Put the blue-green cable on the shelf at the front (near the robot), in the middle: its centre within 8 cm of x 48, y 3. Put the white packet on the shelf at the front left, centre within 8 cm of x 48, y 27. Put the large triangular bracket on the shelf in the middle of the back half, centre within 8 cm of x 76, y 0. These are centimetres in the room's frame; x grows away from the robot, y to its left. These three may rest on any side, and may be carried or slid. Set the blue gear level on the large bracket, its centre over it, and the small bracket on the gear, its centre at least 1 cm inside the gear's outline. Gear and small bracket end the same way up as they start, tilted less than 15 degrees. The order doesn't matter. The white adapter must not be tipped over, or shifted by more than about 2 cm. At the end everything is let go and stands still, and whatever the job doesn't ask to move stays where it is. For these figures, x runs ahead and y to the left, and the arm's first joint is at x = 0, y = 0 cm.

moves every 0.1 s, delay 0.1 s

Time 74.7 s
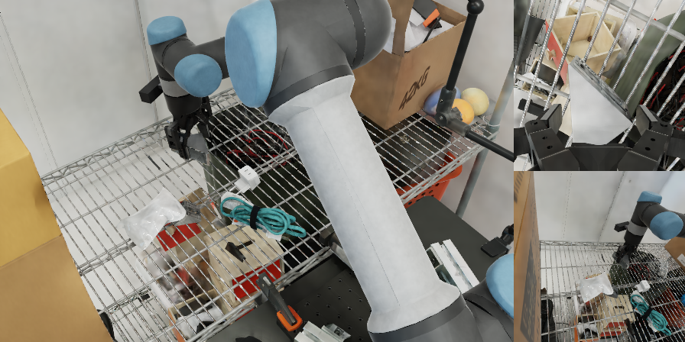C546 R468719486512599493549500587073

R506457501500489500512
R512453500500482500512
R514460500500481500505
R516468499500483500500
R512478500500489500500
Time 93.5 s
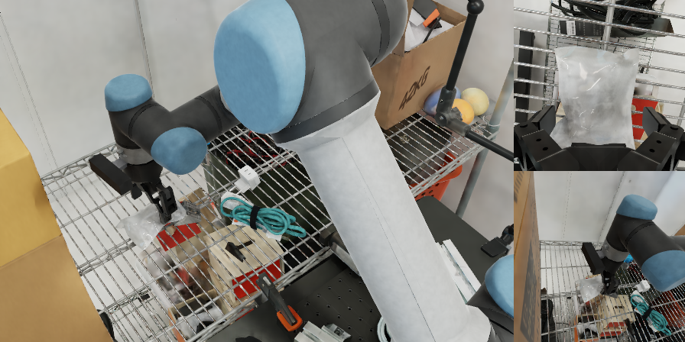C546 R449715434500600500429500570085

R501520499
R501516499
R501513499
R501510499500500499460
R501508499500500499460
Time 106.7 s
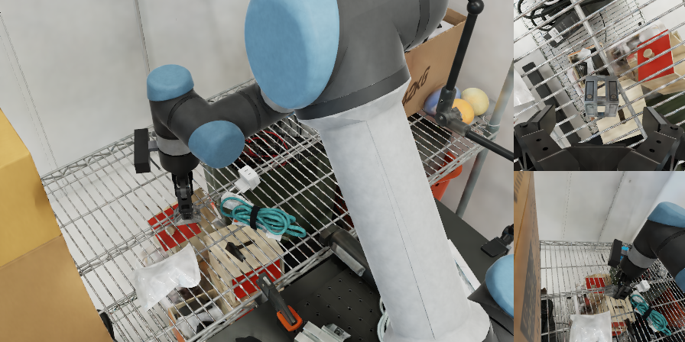C546 R467711437500600500486500599085

R497514502500499500477
R497518502
R498521502500500500487
R499523501
R499521501
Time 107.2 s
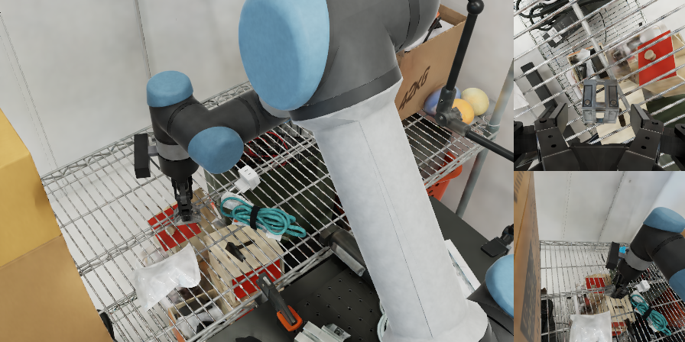C546 R466715437500600500485500599062

R500518501
R500515501
R500512501
R500510501
R500507501500500500460
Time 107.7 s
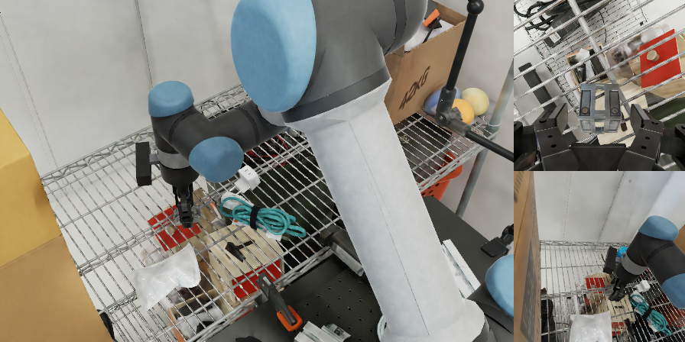C546 R466720437500600500485500599062

R500505501500500500460
R500503501500500500460
R500502501
R500502501500500500460
R500501501500500500463
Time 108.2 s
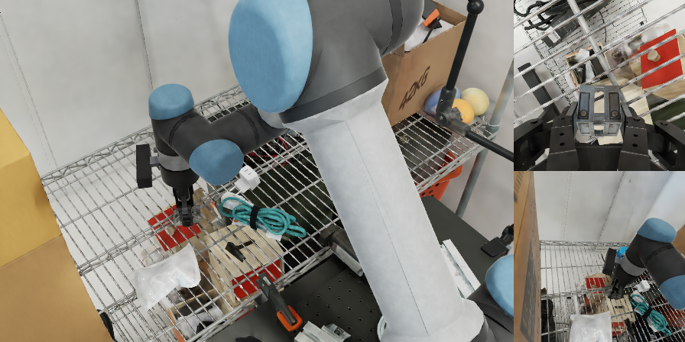C546 R466722437500600500485500599038

R500501500500500500463
R500501500499500500463
hold
hold
hold
R501501500
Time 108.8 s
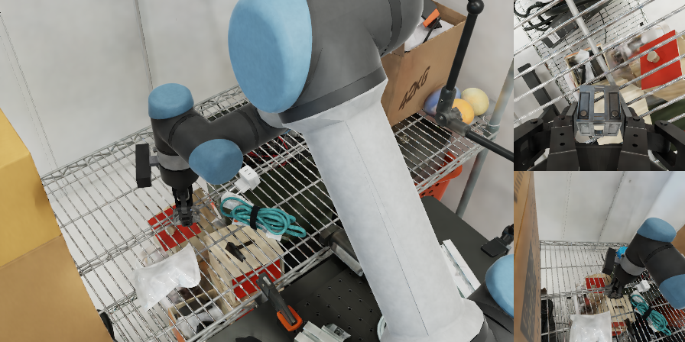C546 R466722438500600500485500599038

R502496500
R502491500
R502479500
R501467502
R501455509
R501446516
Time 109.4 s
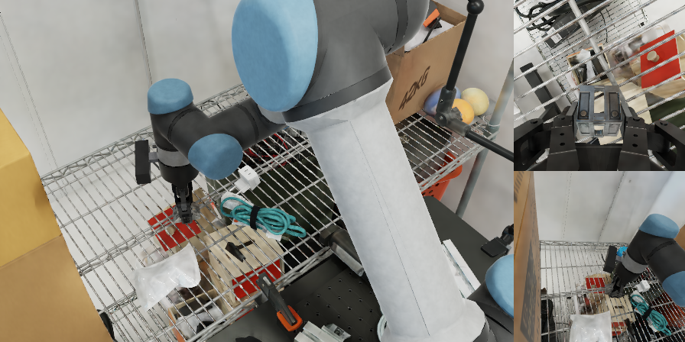C546 R466719437500600499485501599037

R501445525
R501446532
R501457529
R501467525
R501478517
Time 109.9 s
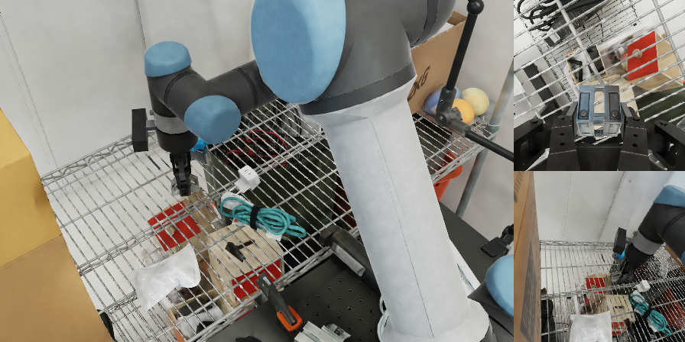C546 R466704444500600499485501599037

R501486511
R500491506
R500494504
R500496502
R500497501
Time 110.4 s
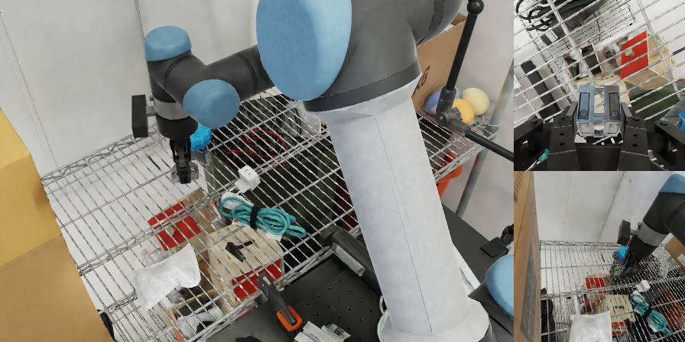C546 R466700447500600499485501599037

hold
hold
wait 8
R499501511
R496499540
R495497577
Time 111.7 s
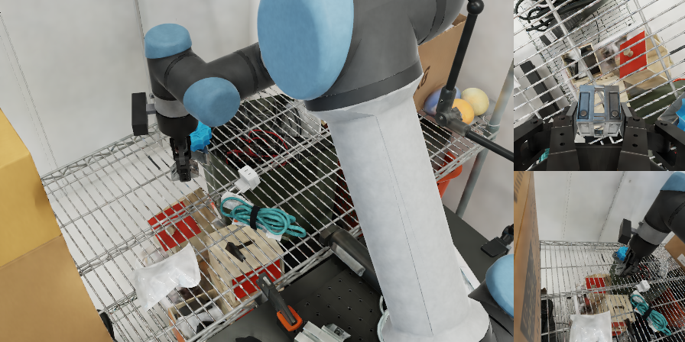C546 R466699448500600500485500599037

R497495609
R502495622
R505496608
R506497577
R506499548
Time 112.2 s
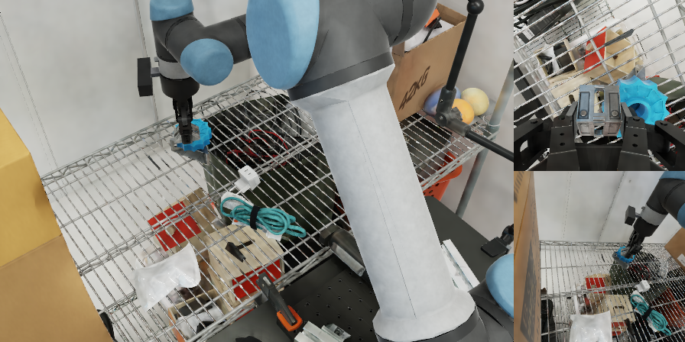C546 R465698477500600500485500599037

R504500526
R503500513
R502501506
R501501503
R501501502
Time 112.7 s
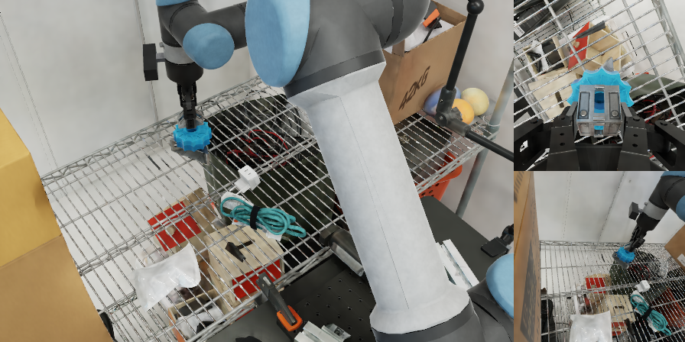C546 R466697485500600500485500599037

hold
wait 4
R500502499
R499504498
R499508498
R499512498
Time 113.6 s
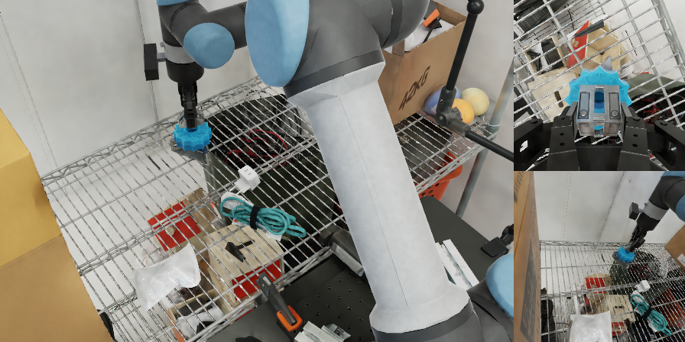C546 R466698486500600499485501599037

R499513498
R499513498
R499512499
R499510499
R499507499500500500523
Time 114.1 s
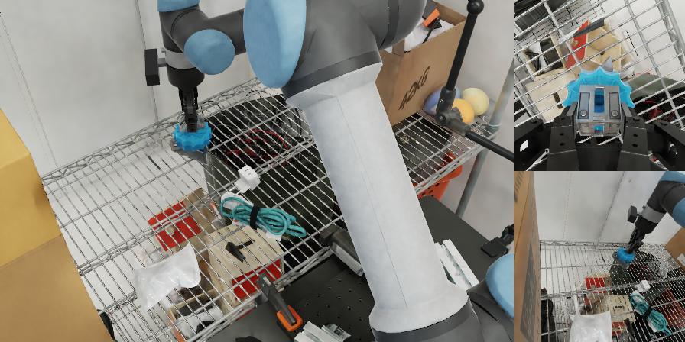C546 R466701486500600499485500599037

R499505498500500500523
R499503498500500500523
R499502498500500500523
R499502498500500500522
R499501499500500500508
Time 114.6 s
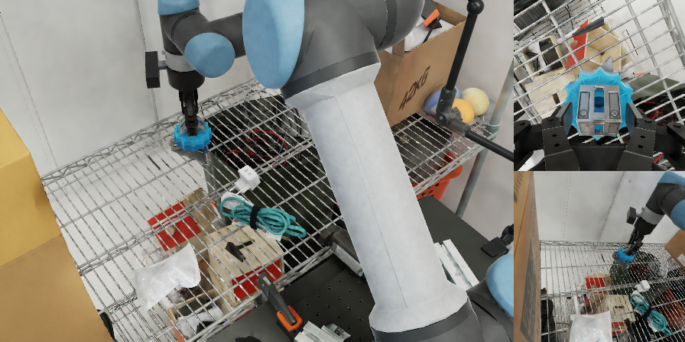C546 R466702486500600500485500599057

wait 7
R501494500
R501489500
R500478500500500500525
R500467501501500500525
R503456497501500500525
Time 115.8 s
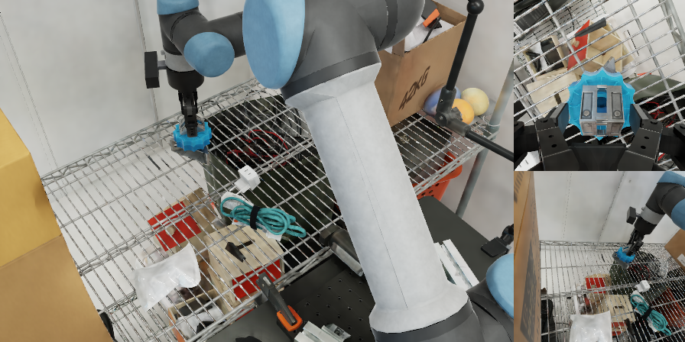C546 R466701485500600499485501599061

R506449494501500500525
R513444485501500500515
R519443478
R524446473
R527451471
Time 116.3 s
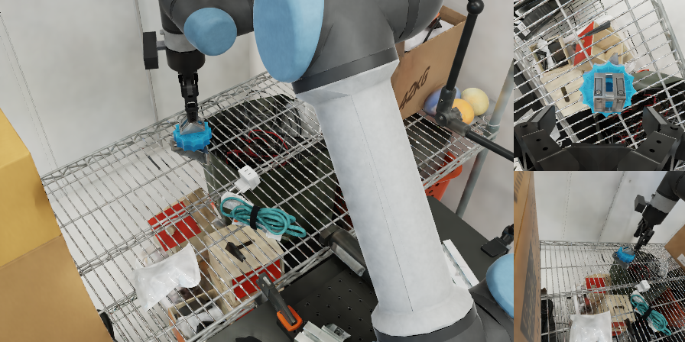C546 R469687482500600500485500599085

R525460474
R521468478
R515478485
R510486491
R506491496
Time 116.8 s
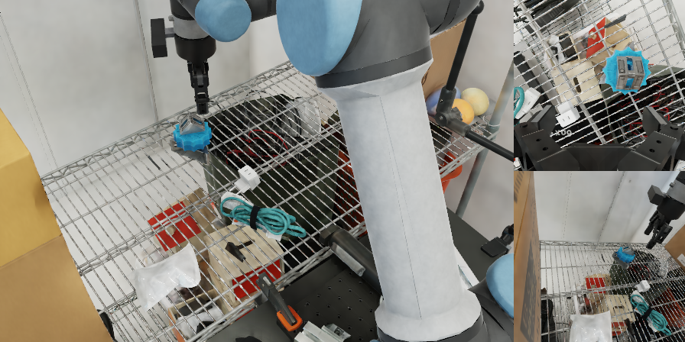C546 R475677475500600500485500599085

R504494499
R503496500
R502498501
hold
hold
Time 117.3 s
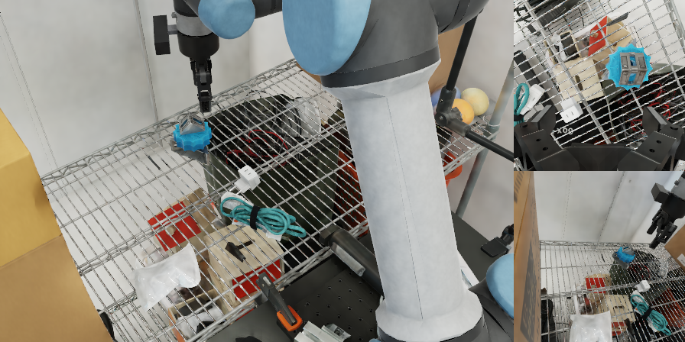C546 R476675474500600500485500599085

hold
hold
hold
hold
hold
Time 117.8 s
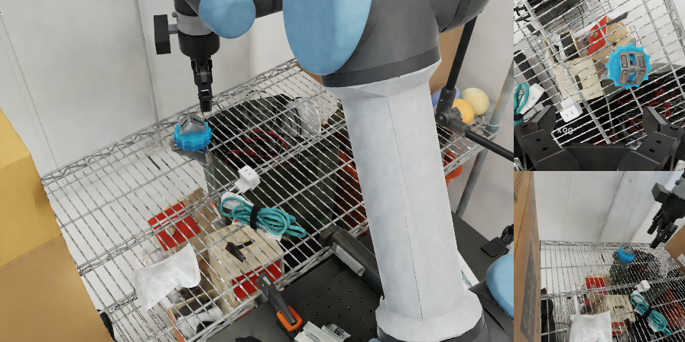C546 R476675474500600500485500599085

hold
hold
hold
hold
hold
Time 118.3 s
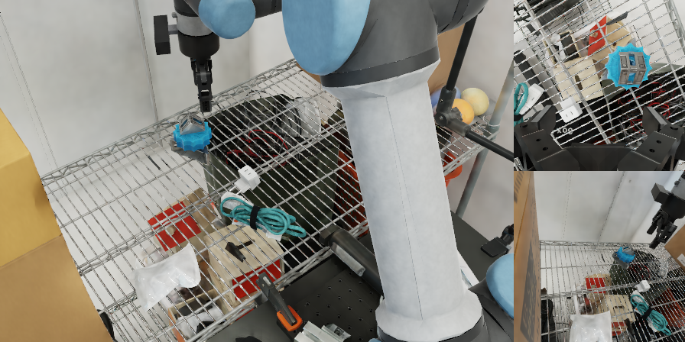C546 R476675474500600500485500599085

hold
hold
hold
hold
hold
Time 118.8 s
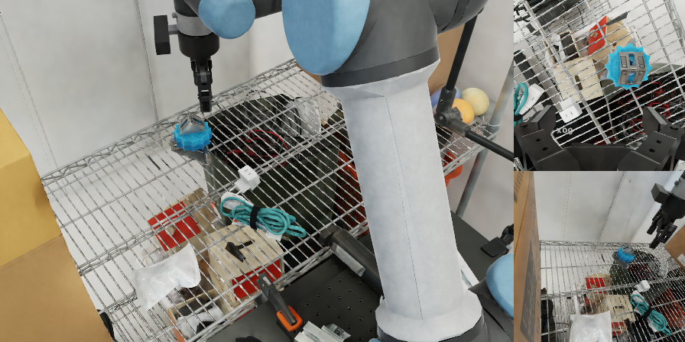C546 R476675474500600500485500599085

done
